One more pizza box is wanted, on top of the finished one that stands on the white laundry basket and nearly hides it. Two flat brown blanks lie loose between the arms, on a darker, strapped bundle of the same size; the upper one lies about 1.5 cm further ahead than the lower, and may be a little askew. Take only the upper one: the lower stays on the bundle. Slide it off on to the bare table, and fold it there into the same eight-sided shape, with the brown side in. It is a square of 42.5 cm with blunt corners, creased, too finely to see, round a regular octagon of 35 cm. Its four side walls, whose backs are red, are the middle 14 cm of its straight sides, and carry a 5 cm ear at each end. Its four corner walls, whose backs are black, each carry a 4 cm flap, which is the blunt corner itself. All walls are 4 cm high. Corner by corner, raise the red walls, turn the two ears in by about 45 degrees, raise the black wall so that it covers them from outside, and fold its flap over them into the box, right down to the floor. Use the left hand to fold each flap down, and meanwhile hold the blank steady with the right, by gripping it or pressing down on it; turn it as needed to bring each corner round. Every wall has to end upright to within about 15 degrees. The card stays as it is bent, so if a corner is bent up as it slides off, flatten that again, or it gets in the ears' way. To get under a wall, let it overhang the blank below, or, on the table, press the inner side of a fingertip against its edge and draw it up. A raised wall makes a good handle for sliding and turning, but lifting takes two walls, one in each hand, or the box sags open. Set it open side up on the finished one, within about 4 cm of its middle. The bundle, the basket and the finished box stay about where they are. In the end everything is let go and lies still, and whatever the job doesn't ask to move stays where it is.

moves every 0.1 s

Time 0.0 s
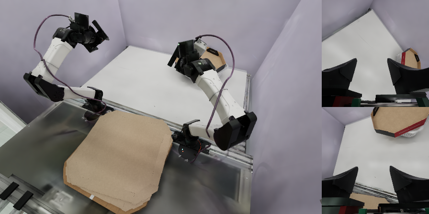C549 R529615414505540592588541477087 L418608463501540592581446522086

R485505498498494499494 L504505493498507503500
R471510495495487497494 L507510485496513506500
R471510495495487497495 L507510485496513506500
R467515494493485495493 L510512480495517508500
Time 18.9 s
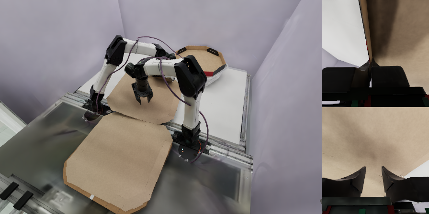C549 R479667401490596527593499536044 L492674470495593536469532410001

R508501542505511511507 L484510529497502503500
R510501541505510511505 L483512526495502503500
R513500541506511511507 L481514525494501503500
R515499541507510511507 L479516524493501503500
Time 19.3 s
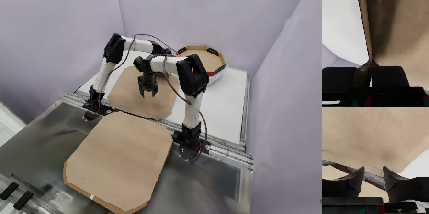C549 R485666414488593533598506520055 L485674485494592538474536410002

R516498541508510510505 L479517523492501503500
R518497541508510510507 L478517523491500503500
R520497541509510510507 L477517523489500502500
R522497540509510510505 L479515523489499501500
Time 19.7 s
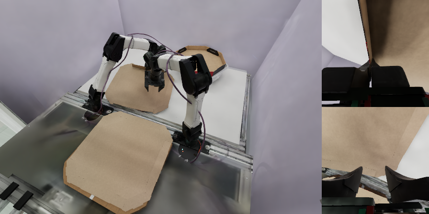C549 R493665426487591540599512506063 L476677497490593536478534408002

R514498529507506508500 L489511512490501500500
R515497529508505507507 L491509510490501500500
R517496530509506507507 L490510508489501500500
R522496533509507507505 L490510509489501500500
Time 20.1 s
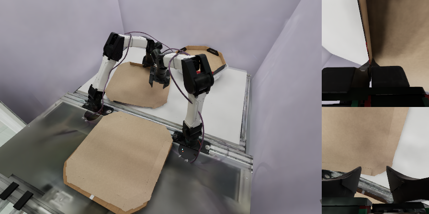C549 R500664434487588546599516496070 L471677506490593535483533407002

R529494535510509507507 L488512506489500500500
R529493534511508506507 L488511502489500500500
R530493534511508506506 L492511497489502500500
R519494525510504505500 L499510491489503500500
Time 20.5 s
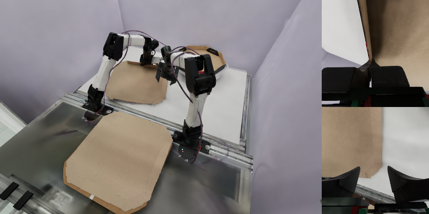C549 R511662442491584553597520484076 L466678512489594534487532406001

R508509518508501504500 L503507487485504497500
R498522510506497503500 L506506485482504495500
R496529507505496502500 L506505484480504493500
R494522508505496502500 L504507481482503495500
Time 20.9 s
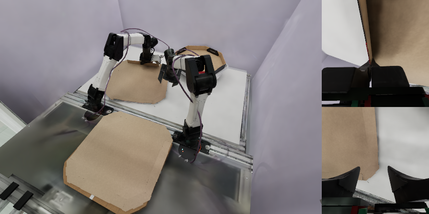C549 R513667443491583554596522482077 L466676514493595529488528405001

R494518511505496502500 L504508478481504495500
R494518511505497502500 L506509476482504495500
R495522509504497502500 L508508477482504495500
R496524506502497501500 L507508477483504495500
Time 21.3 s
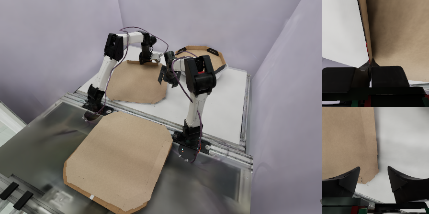C549 R513670444490582556596523483077 L465676514496597523489522403001

R495522507502497501500 L507508478484504495500
R495518508503497501500 L507508478484504495500
R495518507503497501500 L507507478485504496500
R496519505502497501500 L508507478485504495500
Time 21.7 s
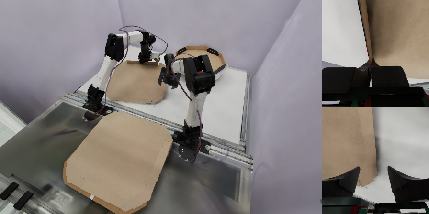C549 R513673444490582557596523483077 L465676514498598519489518402001

R496518505502497501500 L508507478485503496500
R496515505502497501500 L508507478486503496500
R496512504502497501500 L509507479487503496500
R496510504502497501500 L508508478488503497500
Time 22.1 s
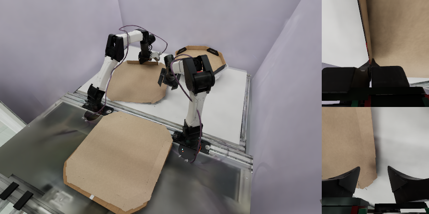C549 R513675445490582557596523483077 L465676514499599516489516402001

R496510504502497501500 L508508478488503497500
R497509503501497501500 L508507480490503497500
R497505504502497501500 L507505484492502497500
R498500504 L505503489495502498500
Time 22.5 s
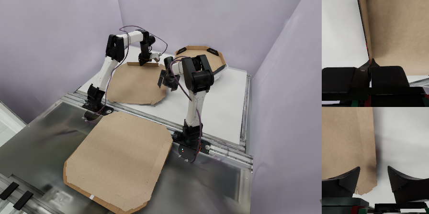C549 R512678445488582556596524485077 L466677511501600509488510401001

R499498503 L504501493497501498500
R500498502 L503501496
L503501498
hold
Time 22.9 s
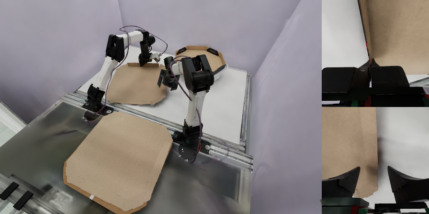C549 R511677446487580558596525487077 L466678509503600506488507401001

R502500499
hold
hold
hold
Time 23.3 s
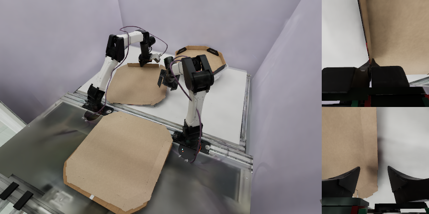C549 R511677446487580558596525487077 L466678508502600505487506401001

L501498502
L500498503
L500497503
L500497503
L500497503
L500497503
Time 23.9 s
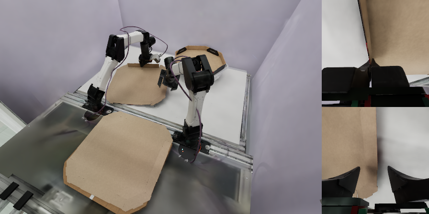C549 R512678446487580558596524487077 L467679508502600506487506401001

L500497502
L500497502
L499497501
L499497501
L499497501
R495505503499499500500 L499497501
R489511505499498500500 L499497501
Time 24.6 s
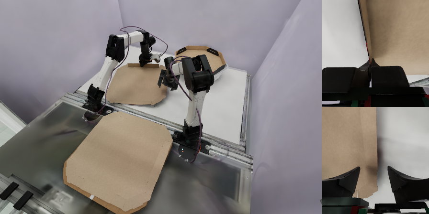C549 R512678446487581558596524487077 L467679509503600506487506401001

R486515506 L499497501
R484517507 L499497501
R478510509 L499498501
R470503510503499501500 L500498501
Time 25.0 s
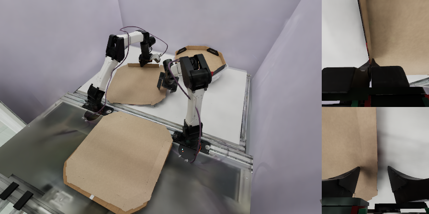C549 R510683445487583554596523487077 L467679509503600506487506401001

R469498511504499501500 L500498501
R472494514504500501500 L500498501
R483490515504502500482 L500502500499500501500
R492487515504503500482 L500506500498500501500
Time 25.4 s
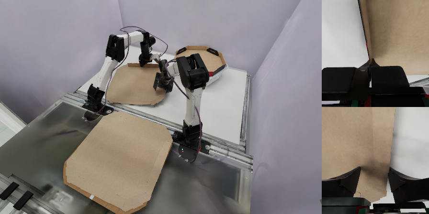C549 R504683445486583554597523489066 L467678509502600507487507401001

R496487512503503500471 L500510500497500502500
R493485511504501501483 L501515499495499502500
R491486511504501502474 L500521498493499503500
R489487511504500502484 L501529496491499503500
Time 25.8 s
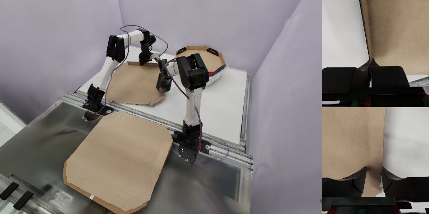C549 R505683445489583554597521487036 L466677510501600508485508401001

R491490511503500497483 L501534495490498503500
R492492511503500493492 L500533494490498503500
R492496510502500488495 L499527493491498502500
R494502509501500485500 L498523491491498502500
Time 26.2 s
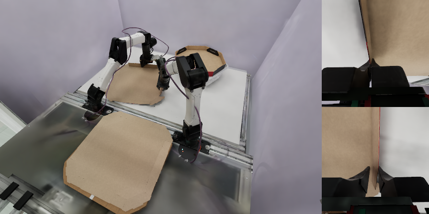C549 R504681446493583555598516488024 L467681511499600505485505401001

R499506507500500482500 L497520490492498502500
R505506505500500481500 L498519490492498502500
R505503505501500485489 L498520491492498502500
R504500505501500489489 L497520491492498502500
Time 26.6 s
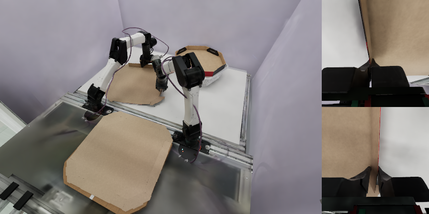C549 R505684446504584553599503488017 L467682511499600504485504401001

R501498507502500493492 L497519491493498502500
R499497507502500495500 L497512493495499501500
R497497508502500496500 L498504496
R496497508502500496500 L499501497
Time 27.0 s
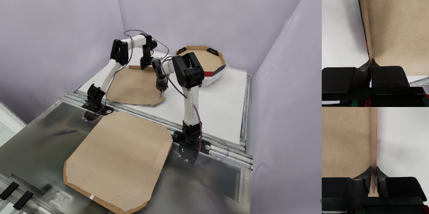C549 R506684446507584554599500488014 L467686509498600500486500401001

R496497507502499497488 L499501497
R497499504501499498488 L499501498
R499499502501500499494
L500498501
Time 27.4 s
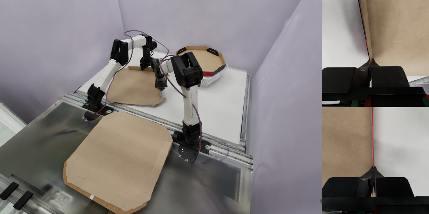C549 R505683447508584554599498488002 L467687508498600498488498401001

L500497501
L500497501
L500497501
L500498501
L500497501
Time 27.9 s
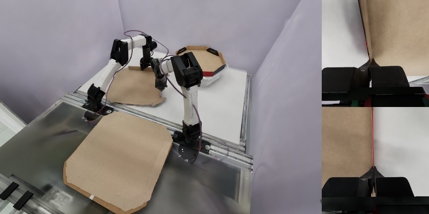C549 R505683447508584554599498488002 L467687508498600498488498401001

L500498501
R500499501501500500540 L501498501
R500499501501500500540 L501498501
R500499501500500501533 L501498501
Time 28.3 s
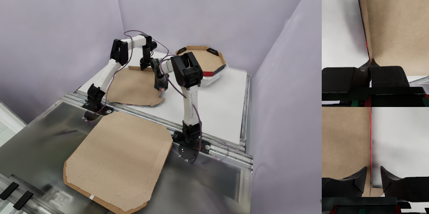C549 R505683448509583555599497488039 L467687508498600498486497401001

L500498501
L500498501
L500498501
R498501499 L500498501
R498489497500500502508 L500498501
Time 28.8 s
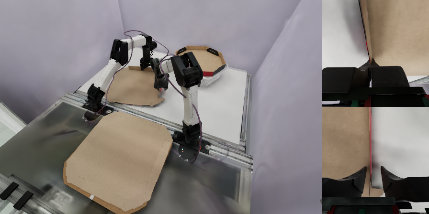C549 R505683448509583555599497488042 L467687508498600498485497401001

R498477495500500501508 L500498501
R498465494500500501514 L500498501
R498455492500500501509 L500498501
R498463492498481488506 L500498501
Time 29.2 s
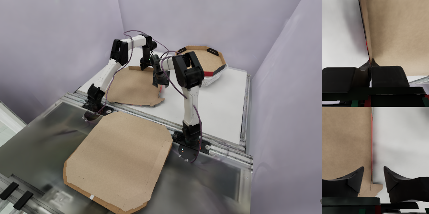C549 R504675449508582556599497489056 L467687508498600498485497401001

R500477490496461474500 L500498501
R502493489493445461500 L500498501
R505501488492437453500 L500498501
R495501483492445462500 L500498501
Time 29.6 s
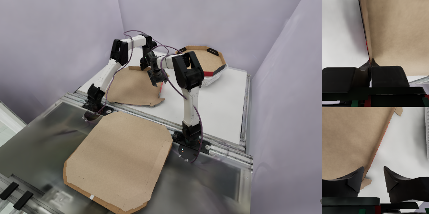C549 R502671447506582557592474528056 L467687508498600498485497401001

R484501477491456473500 L500498501
R485502478492472483500 L501498501
R479502475491477489507
R476502473491479492507 L501498501
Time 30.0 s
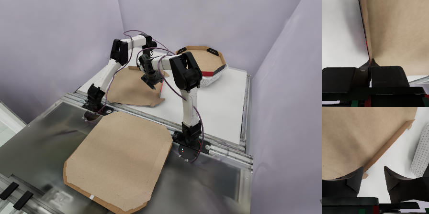C549 R496670442502584554567459562060 L467686508498600498486498401001

R479503476491483494506
R474504471490482495505
R472505469489481495500
R479506473490485495500
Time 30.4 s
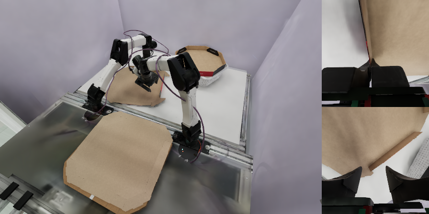C549 R487669435496587549554460574066 L467686508498600498487498401001

R474506470489483495500
R474507468488482494500
R479506473490485495500
R478507471489484495507
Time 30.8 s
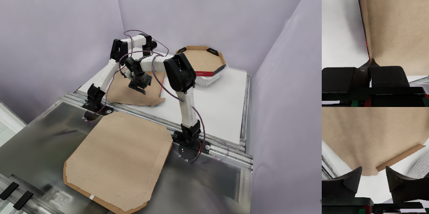C549 R478668429491590543540463584067 L467686509498600498487498401001

R482507472490485495507
R483506474490486495505
R486506476491488495500
R489507479491489496500
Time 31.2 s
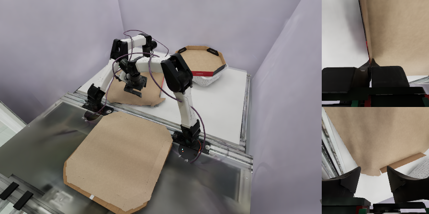C549 R472668424489592538528467590072 L467686509498600498487498401001

R492509481492491496500
R494510483492491496500
R494510483493492496500
R494509484493492496500
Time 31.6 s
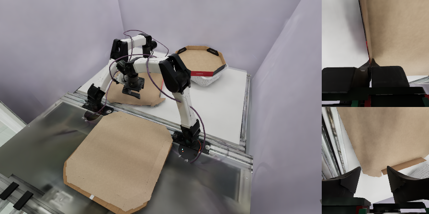C549 R470669422488593534522469593072 L467686509498600498487498401001

R495508485493493497500
R495508485493493497500
R496507486494494497500
R498507488495495497500
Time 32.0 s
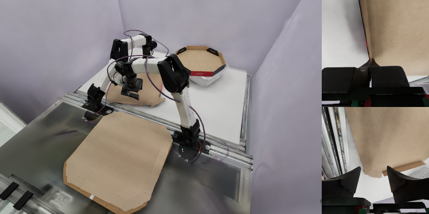C549 R467670420488594531516471594072 L467686509498600498487498401001

R500506489495496497500
R502506491495497497500
R502506491495498498500
R502506492496498498500
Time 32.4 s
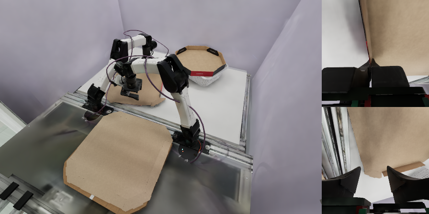C549 R467670419487594531515471595072 L467686509498600498487498401001

R503506492496498498500
R503505492496499498500
R502505493497499498500
R502504495
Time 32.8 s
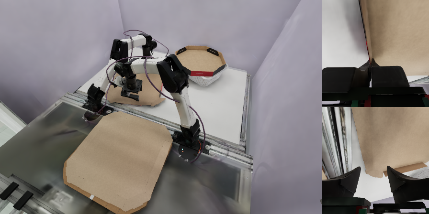C549 R467671418488595528513474596072 L467686509498600498487498401001

R501502498
hold
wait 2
R501506499500500500508 L500489500499500496500
R501512497500500500508 L501478500499500492500
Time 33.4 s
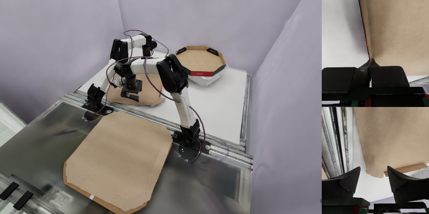C549 R467672417489596527513475596077 L467686509499600498487498401001

R502525497500500500506 L502467500498500488500
R501536498 L502458500498500485500
R499535503 L503464499498500487500
R496529508 L504476496498501491500
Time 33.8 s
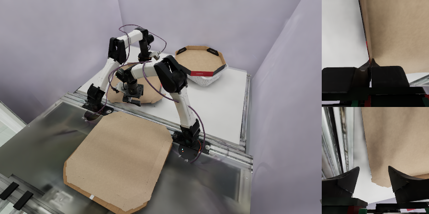C549 R469681416491596525512476596080 L466676510508600499488500401001

R496517517502500503500 L505489494498501495500
R499508524502500503500 L505498494497501497500
R501502525502500502495 L505499494497501497500
R502498527502501502495 L505499494498501497500
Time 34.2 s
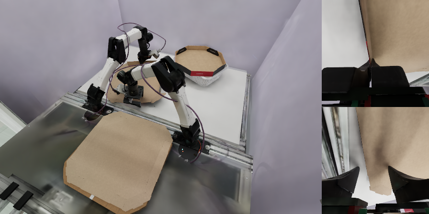C549 R469685419491596525511476597078 L466675510510599498488499401001

R499491520503501503480 L504507495498500500500
R497488511502500503483 L503515496499500503500
R498488506502500502472 L503520499501500506500
R498486507502501502482 L502526498501500509500
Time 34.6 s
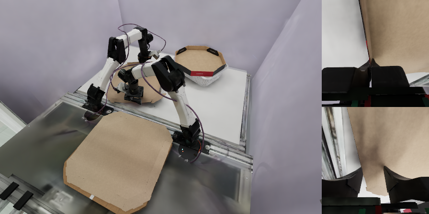C549 R469684420490597523511478597050 L467676510510599498488499401001

R498486509503501502474 L502528498501500511500
R497487512504501502484 L500533496500500513500
R497492510500501503483 L498532495499500512500
R497495509495502503492 L496529495498500510500
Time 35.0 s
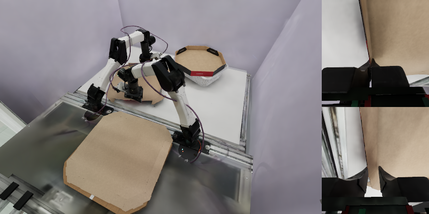C549 R468683420489597522510480597026 L468679510505600500486501401001

R498500508490502504495 L495523496498499508500
R500506507487502503500 L495519497498499507500
R503510501484501503500 L495519498499499507500
R502511495483501503500 L495519498499499507500
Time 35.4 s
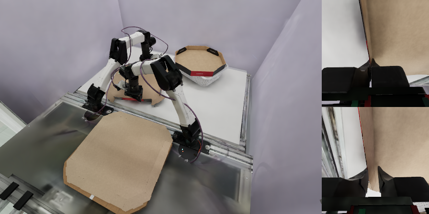C549 R468685422487599510512491599024 L468681510503600499486500401001

R502506495487500503490 L496517497499499506500
R501501496492500502490 L497513498499499505500
R501497499496500502492 L499507500
R501496502
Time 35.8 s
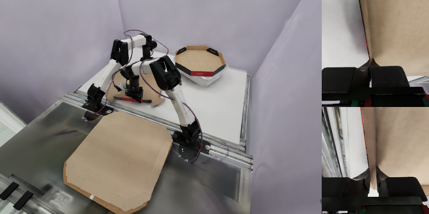C549 R468687419487599502512500599014 L467686508498600497487497401001

R501496504 L500496503
R501497504 L501493503
R501497504500501501487 L500495502
R500498503500501501487 L500496501
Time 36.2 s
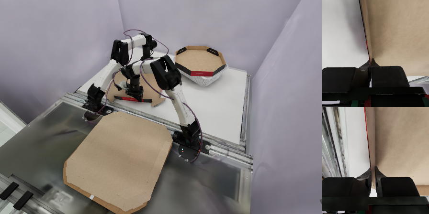C549 R468686421485599502513500599005 L467685509497600498487498401001

R500499500500501500493
R500500498 L501498501
R500500498 L500498501
R500500498 L501498501
R500500498 L501499501
L501498501
L500498501500501499530
